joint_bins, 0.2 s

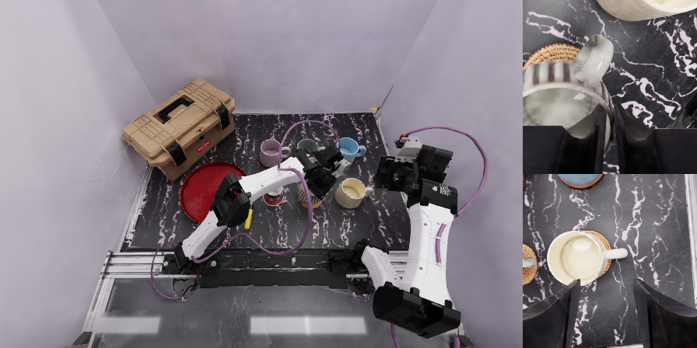R joints -21 51 58 -52 -12 -10, 229 -366 218, 73 -7 -68, -10 -99 -1, 51. L joints -61 136 128 -54 12 -11, 227 -187 90, 4 -49 -87, -80 -54 27, 6. Camera -126 23 852, 51 2 -86, 0 -100 -3

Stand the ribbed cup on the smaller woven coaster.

128 128 128 128 128 128 141 128 130 123 133 129 128 0
